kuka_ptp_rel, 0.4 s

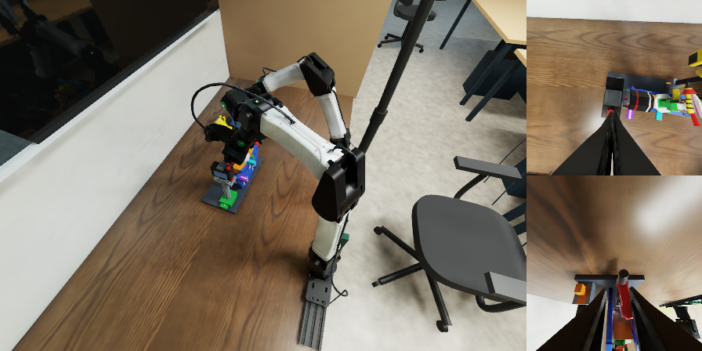R joints -9 120 87 -61 -30 81, 385 -225 58, 1 50 -87, -100 2 0, 31. L joints -31 98 102 -69 -15 -30, 367 88 256, 49 3 -87, 5 -100 -1, 0. Camera 117 508 782, 19 -59 -79, -95 -31 0

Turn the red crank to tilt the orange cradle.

R: PTP_REL {A1 0.04, A2 -0.01, A3 -0.29, A4 0.17, A5 0.00, A6 0.28}
R: GRIP(30.0)
